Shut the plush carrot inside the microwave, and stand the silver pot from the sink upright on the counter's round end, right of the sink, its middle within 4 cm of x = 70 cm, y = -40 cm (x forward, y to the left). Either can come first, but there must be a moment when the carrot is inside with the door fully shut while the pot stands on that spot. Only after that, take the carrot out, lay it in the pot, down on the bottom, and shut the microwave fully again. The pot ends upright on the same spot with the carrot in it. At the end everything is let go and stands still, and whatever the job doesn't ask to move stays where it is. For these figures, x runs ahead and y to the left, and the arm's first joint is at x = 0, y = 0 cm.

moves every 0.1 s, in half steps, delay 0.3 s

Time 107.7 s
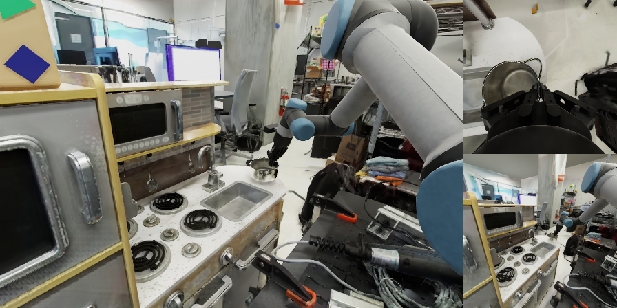C521 R549602491480595523574500567007

R497508499
R497510499
R497510499
R497510499
R498510501
R498508501
R498508501
R498508501
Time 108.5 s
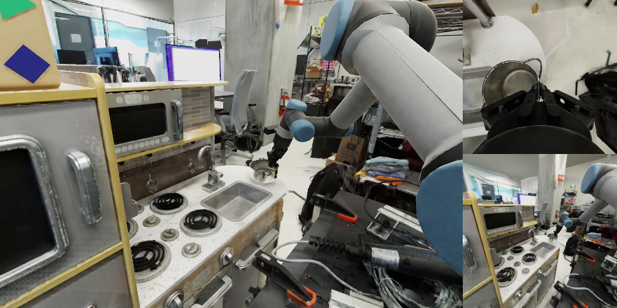C521 R549603491480595522574500567007

R498508501
R498508501
R498506501
R498506501
R498506501
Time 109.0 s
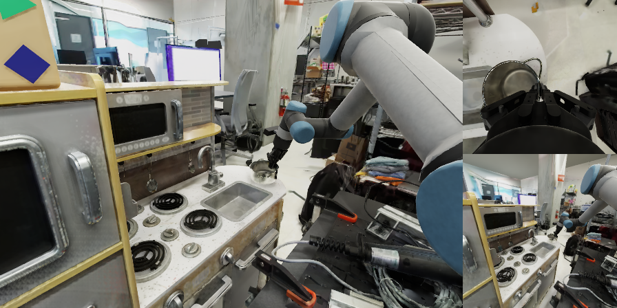C521 R549605491480595522574500567007

R498508501
R498508501
R498508501
R499508498
R499506498
